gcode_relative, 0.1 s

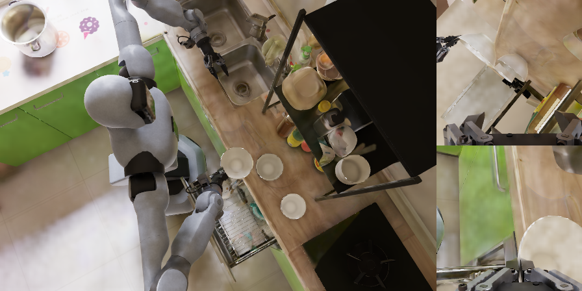R 272 -127 507, 27 56 -78, 87 20 44, 4. L 335 285 568, 37 -91 -21, 63 41 -65, 85. Camera 222 -351 1873, 3 23 -97, 99 -14 0

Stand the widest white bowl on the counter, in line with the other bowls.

T1 G91 G1 X2.9 Y6.5 Z1.4 A0.4 B-0.2 C0.3 S0.0
T2 G91 G1 X0.0 Y0.0 Z0.0 A0.0 B0.0 C0.0 S86.1
